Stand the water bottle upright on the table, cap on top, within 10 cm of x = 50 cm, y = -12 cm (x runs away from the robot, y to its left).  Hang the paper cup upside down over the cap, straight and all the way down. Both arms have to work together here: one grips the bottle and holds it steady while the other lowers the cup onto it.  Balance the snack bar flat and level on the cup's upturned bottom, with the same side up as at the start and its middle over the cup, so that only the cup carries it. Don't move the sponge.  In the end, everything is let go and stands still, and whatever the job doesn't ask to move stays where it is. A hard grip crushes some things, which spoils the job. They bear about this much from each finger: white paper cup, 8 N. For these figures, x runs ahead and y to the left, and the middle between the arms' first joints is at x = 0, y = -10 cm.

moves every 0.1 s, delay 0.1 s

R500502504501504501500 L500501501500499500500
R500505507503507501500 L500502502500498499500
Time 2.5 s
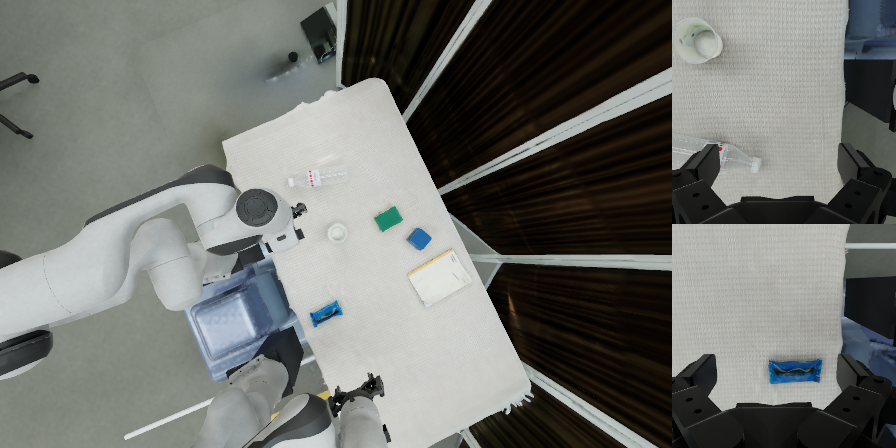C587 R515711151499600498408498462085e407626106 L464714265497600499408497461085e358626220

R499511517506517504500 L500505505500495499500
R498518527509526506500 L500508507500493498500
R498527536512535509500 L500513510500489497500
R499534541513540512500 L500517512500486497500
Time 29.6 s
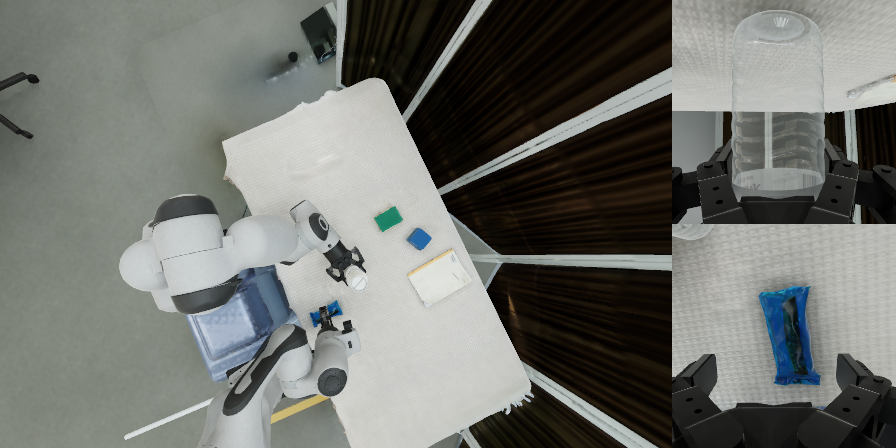C587 R494759180495599512529513405085e426620124 L521764215558533426579500562055e438635245

R499500494490489495500
R502499497494493497500
R503498499496495498500
R503497500497496499500
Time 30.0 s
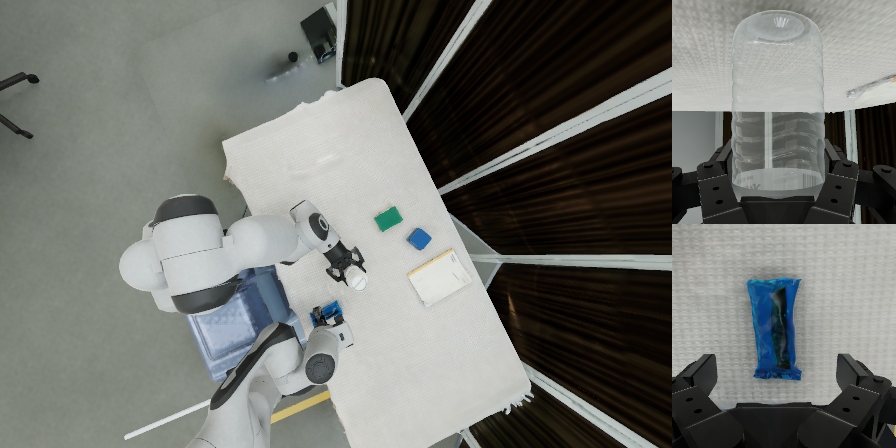C587 R493760178499600503538503407085e423620125 L521764215559533426579500562055e438635245

R502497501497496499500
R502497501497496499500
R501497502497497499500
R501497503
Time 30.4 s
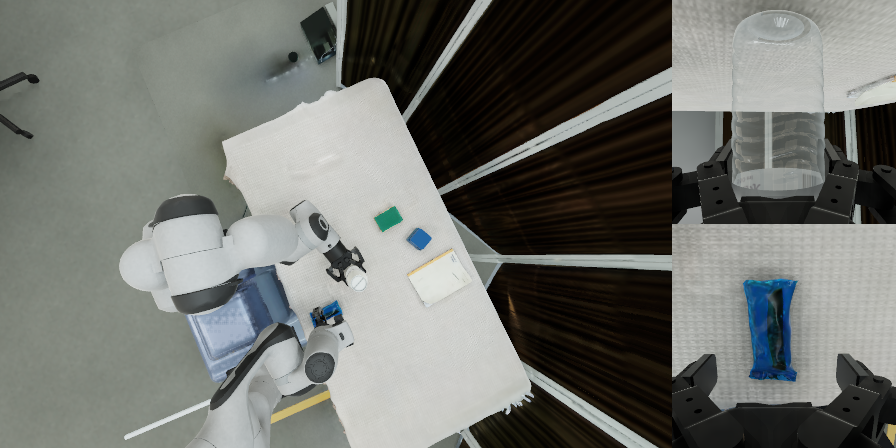C587 R493760177500600502540501408085e423620125 L521764215559533426579500562055e438635245

R500497503
R500498502
hold
hold
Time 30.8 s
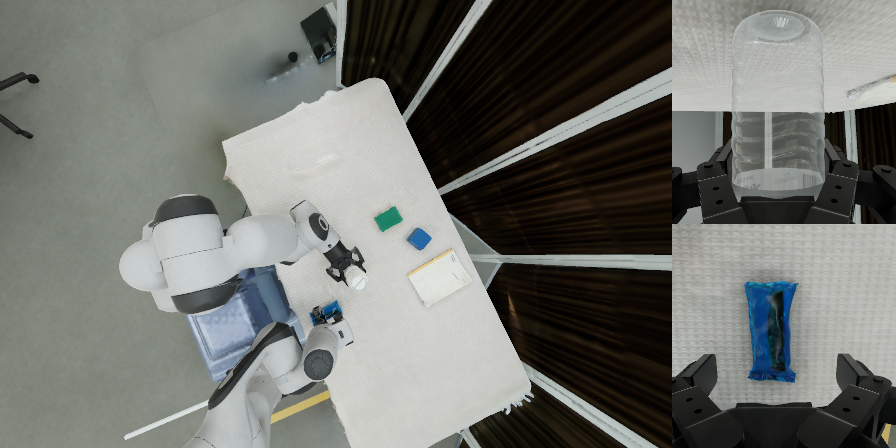C587 R493760178501600500541499409085e422621125 L521764215559533426579500562055e438635245

hold
hold
hold
R499505501 L500502500502500502530
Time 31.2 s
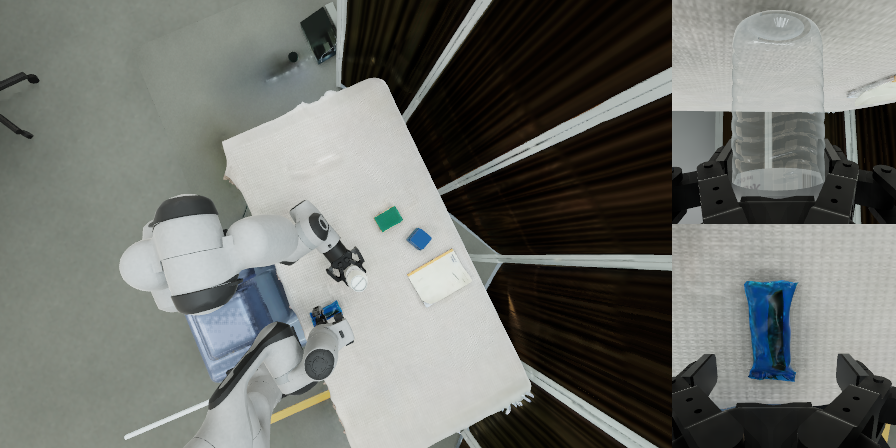C587 R493760178501600500541499409085e422621125 L521764215559533426579500562055e438635245

R499510502 L500502500502500502530
R499522503501499501500 L500501500502500502530
R498535505501498501500 L499499499501500501520
R498549506501497501500 L497495498500500501509
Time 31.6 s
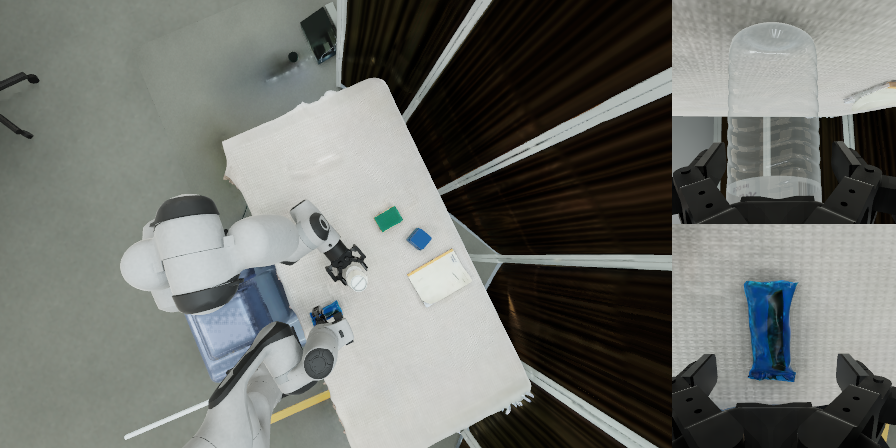C587 R493760178502600499542499409085e424620126 L522765216559535427578500562081e439635245

R496559507501497502500 L494493500
R494560508502498503500 L488492508
R493558509503500505500 L482491516
R492548510505501506500 L474484526
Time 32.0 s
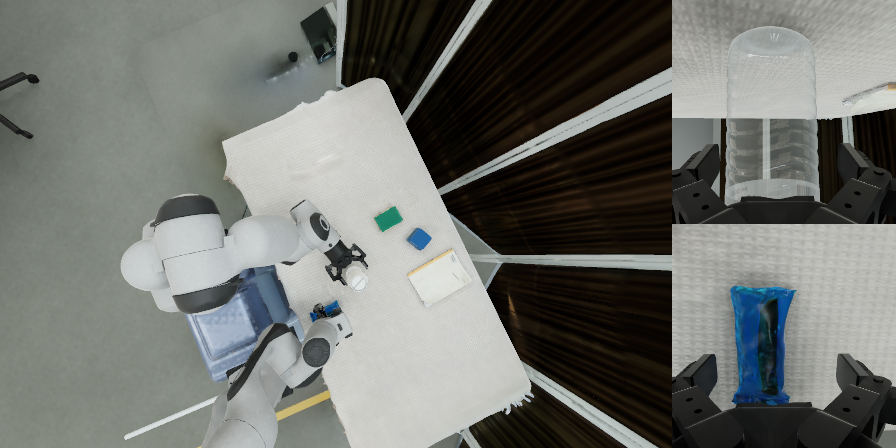C587 R495772177506600496545494411085e440620133 L522766217559535427578500563085e438635246

R492539512506502506500e583517506 L465477532
R495529512506502506500 L458459534
R495522512505501505500 L455441534498503499500
R494515513504500504500 L454423531497503499500
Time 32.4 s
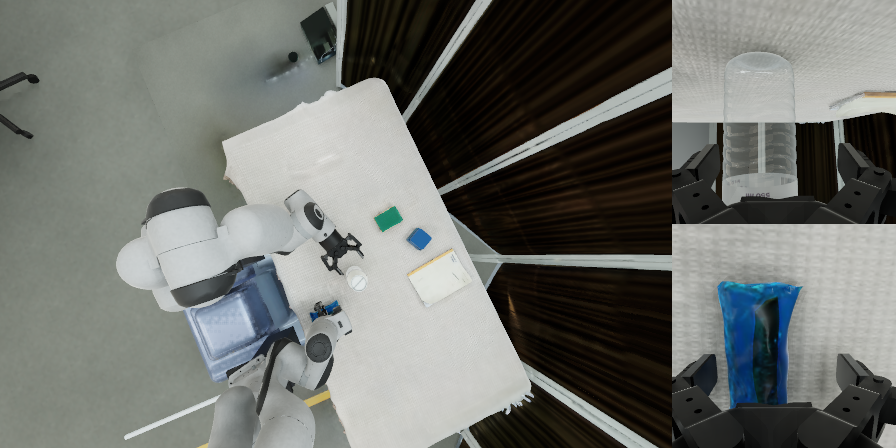C587 R494782176503600497544496410085e460622134 L517764228560537429577499564085e434633248

R493510513503500503500 L453411528497502500500
R492508511503500502500 L454411522497502501500
R493507509503500502500 L454416517497502501500
R493507508503500503500 L459434508496502501500
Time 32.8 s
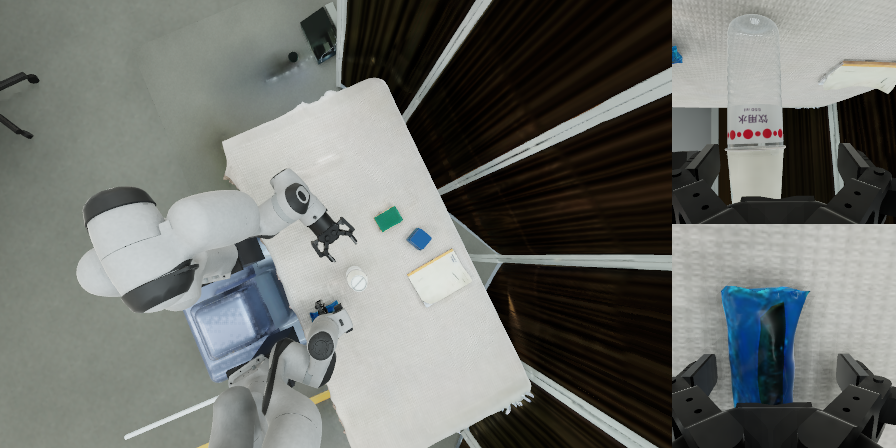C587 R494783178503600498544497410085e463624135 L510745240560536429577497564085e417624247

R494507507503500503500 L464451501496502501500
R495507505502500503500 L470472494496503502500
R497505503 L474485490497503503500
R499503502 L478492488497504503500
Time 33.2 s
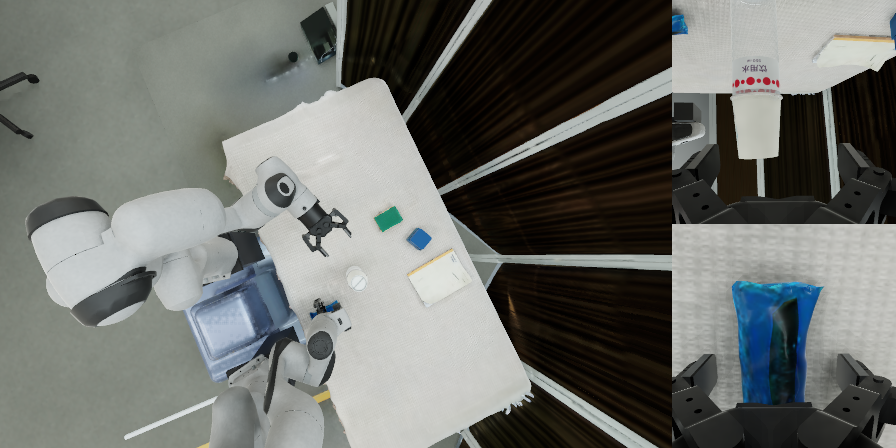C587 R493784179501600500544499410085e465624135 L506732245562535430576496565085e403620243

L479494488497504503500
R502498500 L480493489497504503500
R502498499 L481493489497504503500
R501498499 L483492491497503502500
